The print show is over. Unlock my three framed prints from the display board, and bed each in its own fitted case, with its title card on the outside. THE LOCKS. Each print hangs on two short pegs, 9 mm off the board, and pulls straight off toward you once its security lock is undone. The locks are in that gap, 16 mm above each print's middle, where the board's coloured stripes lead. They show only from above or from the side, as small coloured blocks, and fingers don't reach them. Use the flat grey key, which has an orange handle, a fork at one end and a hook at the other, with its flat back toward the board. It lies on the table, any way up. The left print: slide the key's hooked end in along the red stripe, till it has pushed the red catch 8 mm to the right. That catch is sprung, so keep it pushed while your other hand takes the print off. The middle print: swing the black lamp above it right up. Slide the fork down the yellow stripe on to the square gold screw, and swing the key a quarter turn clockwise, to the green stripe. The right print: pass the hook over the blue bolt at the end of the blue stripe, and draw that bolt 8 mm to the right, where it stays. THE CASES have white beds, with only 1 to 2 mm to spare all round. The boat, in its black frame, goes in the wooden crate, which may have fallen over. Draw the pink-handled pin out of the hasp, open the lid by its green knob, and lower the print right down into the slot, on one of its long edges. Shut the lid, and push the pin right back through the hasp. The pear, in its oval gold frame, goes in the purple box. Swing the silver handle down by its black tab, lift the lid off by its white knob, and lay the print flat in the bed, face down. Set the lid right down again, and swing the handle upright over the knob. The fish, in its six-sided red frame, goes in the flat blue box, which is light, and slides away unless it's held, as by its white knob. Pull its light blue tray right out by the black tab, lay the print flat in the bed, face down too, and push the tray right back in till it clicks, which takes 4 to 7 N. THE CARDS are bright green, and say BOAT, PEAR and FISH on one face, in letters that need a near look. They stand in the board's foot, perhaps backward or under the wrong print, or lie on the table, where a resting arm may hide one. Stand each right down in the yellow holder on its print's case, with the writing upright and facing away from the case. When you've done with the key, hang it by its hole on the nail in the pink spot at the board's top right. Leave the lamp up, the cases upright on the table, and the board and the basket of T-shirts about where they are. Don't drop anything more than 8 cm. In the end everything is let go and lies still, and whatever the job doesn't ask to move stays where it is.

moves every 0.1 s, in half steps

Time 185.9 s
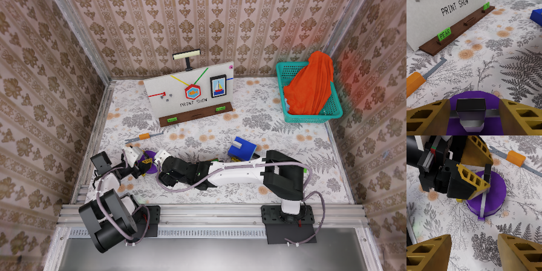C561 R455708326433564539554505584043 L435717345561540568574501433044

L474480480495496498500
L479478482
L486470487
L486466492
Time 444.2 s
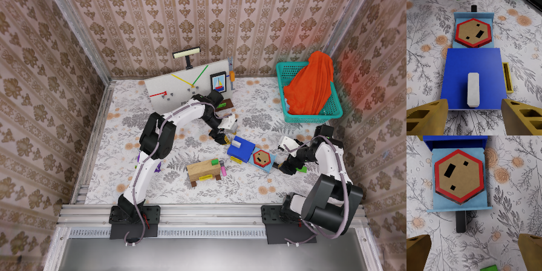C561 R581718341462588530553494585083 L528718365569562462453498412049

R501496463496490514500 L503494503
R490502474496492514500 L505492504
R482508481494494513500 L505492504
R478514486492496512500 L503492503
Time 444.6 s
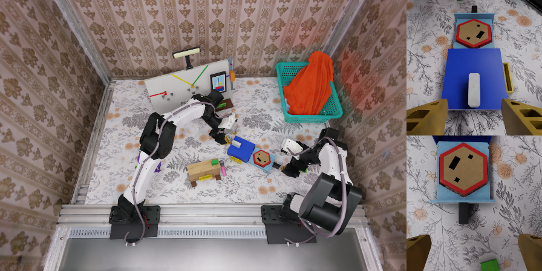C561 R582718339460587529550494587083 L528717366569562462453498412049

R477520488492498514500 L501496503
R480522491492500512500
R480524496495500511500
R483518499496500509500
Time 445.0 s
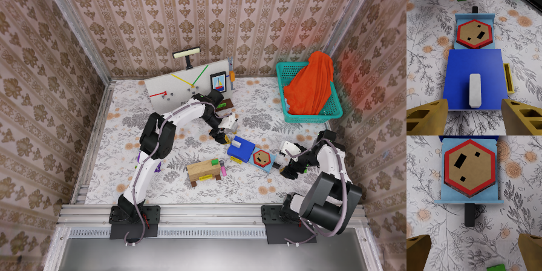C561 R581721337459587527549495587083 L528717366569562462453498412049

R487512501496502509500
R488508501495504511500
R489508500495504511500
R488508497495504511500
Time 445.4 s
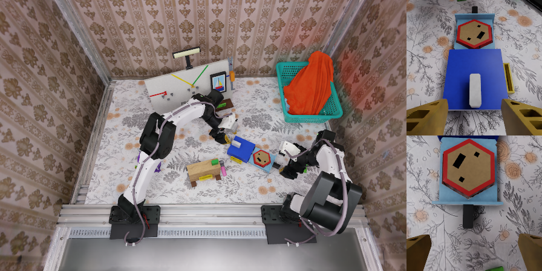C561 R581721338459587528548495588083 L528717366569562462453499412049

R487506494493504510500
R489504495493504510500
R493502497497504507500
R495500498
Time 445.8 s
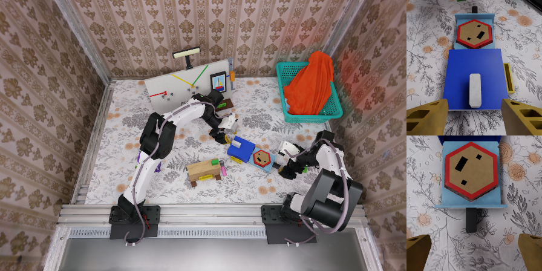C561 R579722338456586527550498587083 L528717366569562462453499412049

R497500497
hold
hold
hold
hold
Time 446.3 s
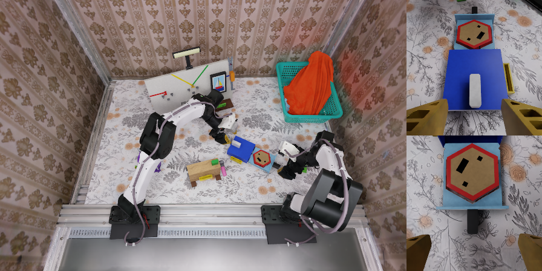C561 R579722337456585527550499587083 L528717366569562462453499412049

R497514503498500499463 L509512495
R491528505500500500463 L515524491
R490538509500500500480 L519534491
R491540511 L523538488
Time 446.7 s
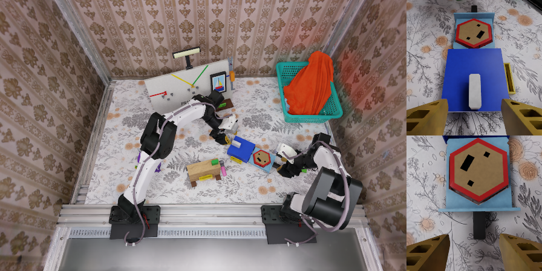C561 R577726336454586525550502587046 L529719365569562462452499412049

R496532518 L522538486
R500520520506500496500 L517530490
R500516520506500496500 L513526495
R501516518 L512524497
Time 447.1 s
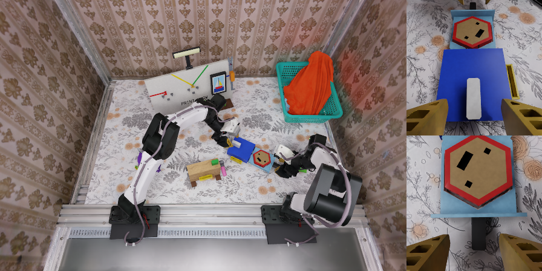C561 R576730337455585525550501586046 L531722364569561461452499412049

R499518513 L513526495
R499520513 L515530491
R499520513 L516530489
R499516513 L513528490
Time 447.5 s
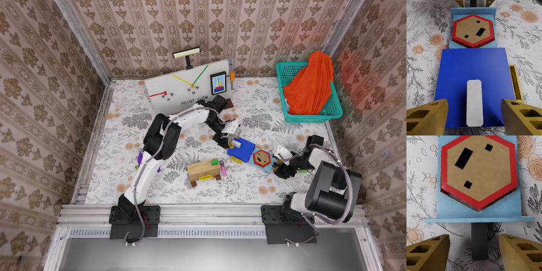C561 R575732338454585525550501586046 L532724363569561461452499412049

R501510512 L510522493
R503506512 L506518496
R504504511 L505516498
R503504508 L506514496
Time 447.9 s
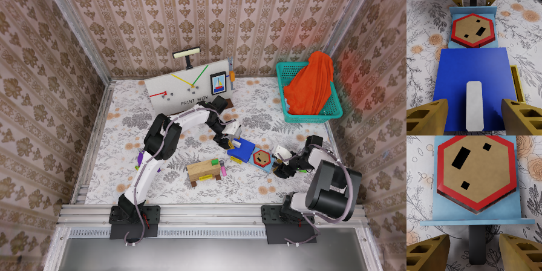C561 R575733338455585526551500586046 L533725363569561461452499412049

R501504507 L504514495
R502502505 L506514496
R503502503 L503512497
L504506500
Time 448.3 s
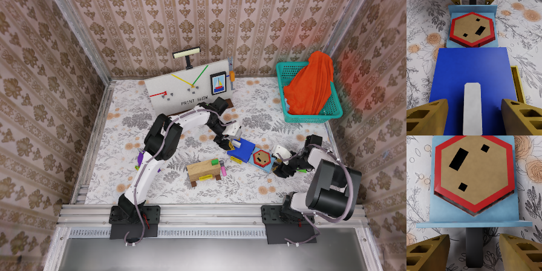C561 R575733339455585527550499587046 L533726363569561461452498412049

L501504503
L499504502
L497504501
L497504501
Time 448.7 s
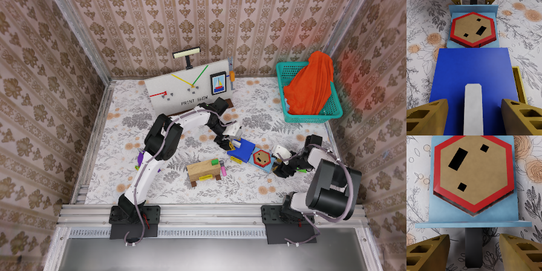C561 R575733339455585527550499587046 L534726363569561461453498412049

hold
hold
R503500499498500499460 L499500502502498501460
R503500499498500499460 L499500502502500501460
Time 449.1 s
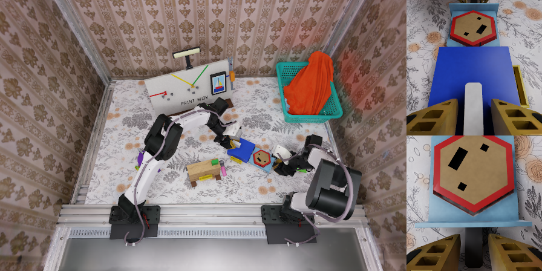C561 R575733339455585527550499587020 L534727363569561462453498412022

R502500501498500499481 L499498502502500501478
R502500501498500499494 L499496502502500501494
R502500501498500499494 L499496502502500501494
R502500501499500497494 L499496502502500501494
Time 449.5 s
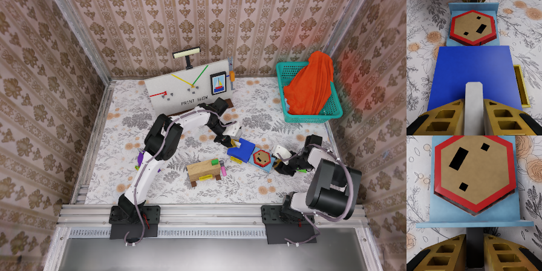C561 R575734339455585526550500587014 L534727363569561462453498412014

hold
L499496502
L501496503
L501496503
L501496503
L499496502
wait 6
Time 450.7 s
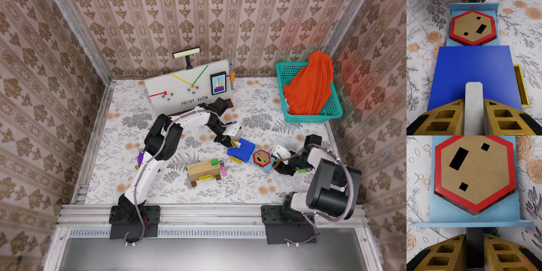C561 R575733339455585526550500587014 L534727363569561462453499412014

hold
R504490500505498504490
R507482499508498508490
R505488498508496508490
R498494499508496508490
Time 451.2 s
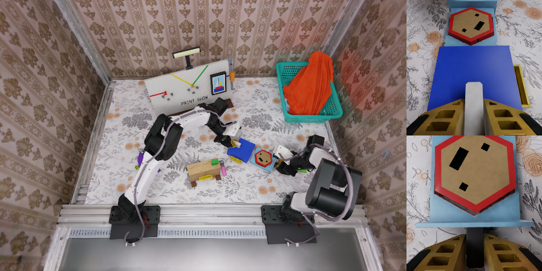C561 R577733339456586526551500586014 L534727363569561462453499412014

R490494502507494510490
R490494502507494510490
R490494502507494510490
R490494502507494510490
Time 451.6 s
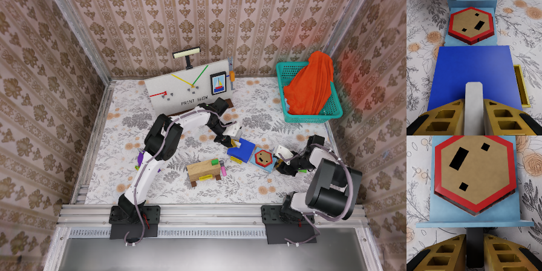C561 R577733339456586527551499586014 L534727363569562462453499412014

R490494502507494510490
R490494502507496510490
R488494501507496510490
R488494501505496509490
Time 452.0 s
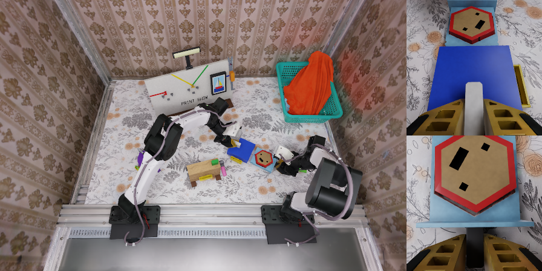C561 R577733339455585527549498587014 L534727363569562462453499412014

R488494501503498508490
R488494501503500508490
R491496500502502505490
R494498499
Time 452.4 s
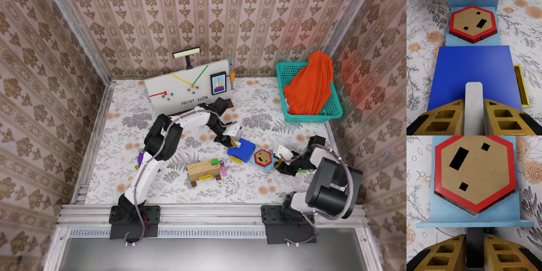C561 R576733339452583528548498588014 L534727363569562463453499412014

hold
hold
hold
hold
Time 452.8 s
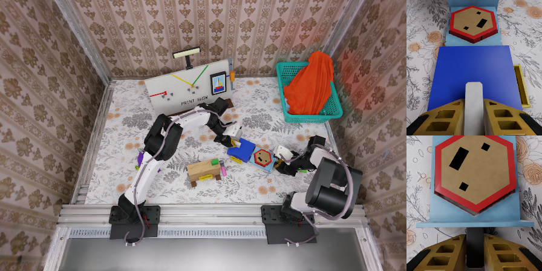C561 R576733339452583528548498588014 L534727363569562463453499412014

hold
R498500499
R499498502498500499490
hold
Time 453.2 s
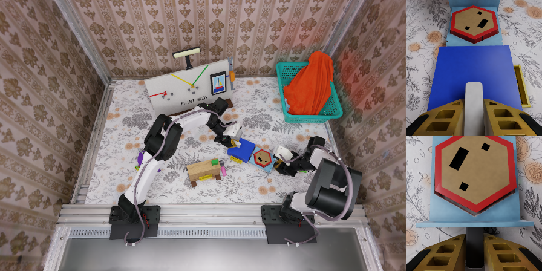C561 R576733339452583528549499587014 L534727363569562463453499412014

R499500502
hold
R496500505
R490500507
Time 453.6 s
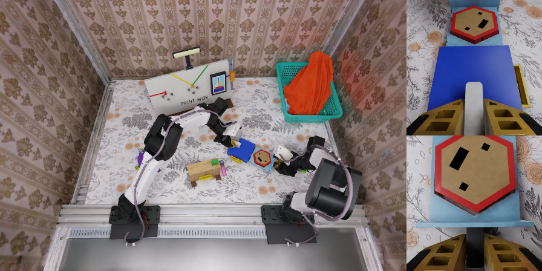C561 R575733339452583527549500587014 L534727363569562463453499412014

R490500509
R491500511
R497500512501502494490
R500502511500500491490
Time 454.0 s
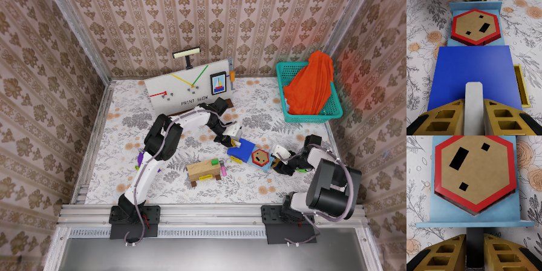C561 R573733339451583527549501587014 L533727363569562463453499412014

R501502507500500491490
R505502504500500491490
R505502504501500494490
R507500503501498494490
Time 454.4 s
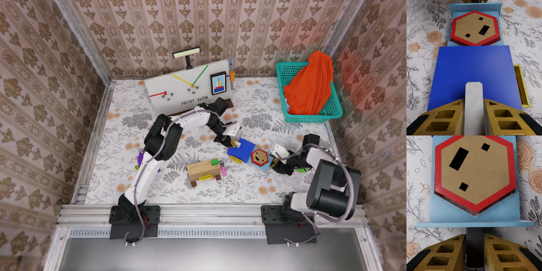C561 R573733340452584526550501587014 L533727363569562462453499412014

R507500503501498494490
R507500503501498494490
R505500504
R505498504
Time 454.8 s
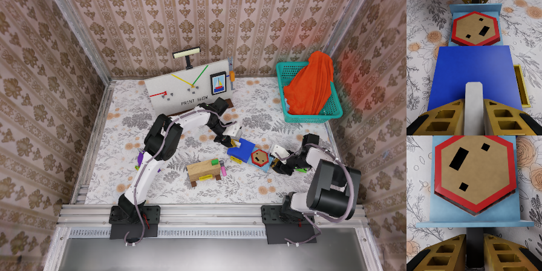C561 R573733339454585525549501587014 L533727363569562462453499412014

R504498506
R505498504
R505498504
R503498503
hold
